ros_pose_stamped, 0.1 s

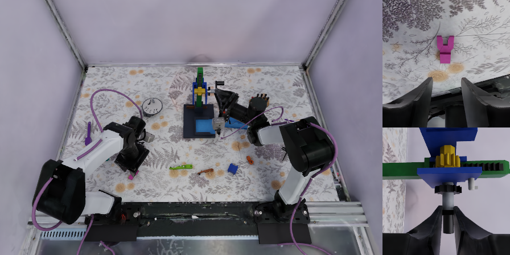R 418 -81 192, 54 84 -2, 2 1 100, 16. L 155 253 59, 3 0 -100, -48 -88 -2, 38. Camera -192 20 958, 51 0 -86, -1 -100 0
right_pose: {position: {x: 0.4178, y: -0.0814, z: 0.1917}, orientation: {x: 0.205, y: 0.683, z: 0.675, w: 0.191}}
right_gripper: {position: 0.0157}
left_pose: {position: {x: 0.1552, y: 0.2535, z: 0.0594}, orientation: {x: -0.969, y: 0.247, z: -0.017, w: 0.004}}
left_gripper: {position: 0.0382}

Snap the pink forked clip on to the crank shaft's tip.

right_pose: {position: {x: 0.4167, y: -0.0786, z: 0.1922}, orientation: {x: 0.202, y: 0.683, z: 0.676, w: 0.191}}
right_gripper: {position: 0.0003}
left_pose: {position: {x: 0.1496, y: 0.2582, z: 0.0575}, orientation: {x: -0.970, y: 0.244, z: 0.005, w: 0.003}}
left_gripper: {position: 0.0383}
